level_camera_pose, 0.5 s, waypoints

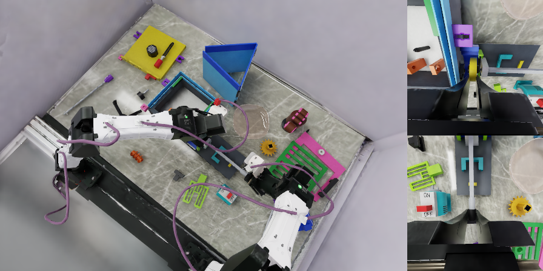R 164 814 55, -54 71 45, 64 0 77, 22. L -14 804 199, 22 94 26, 76 0 -65, 16. Camera 883, 0 97 25, 100 0 0
R541703264446571545564500577022 L497701300522594526576500435016

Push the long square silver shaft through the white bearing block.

R541703264446571545564500577006 L497701300522594525576499435000
